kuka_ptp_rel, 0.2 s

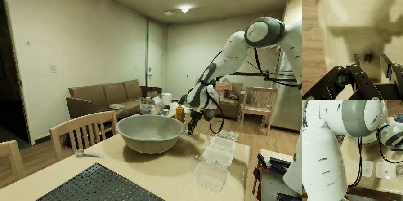R joints -14 27 -5 -130 31 167 -46, 533 -207 20, 21 0 -98, 0 100 0, 38. Camera 229 747 463, 54 -81 -23, -83 -56 2

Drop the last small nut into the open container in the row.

PTP_REL {A1 0.07, A2 0.01, A3 -0.06, A4 0.04, A5 -0.01, A6 -0.05, A7 0.03}
GRIP(38.7)
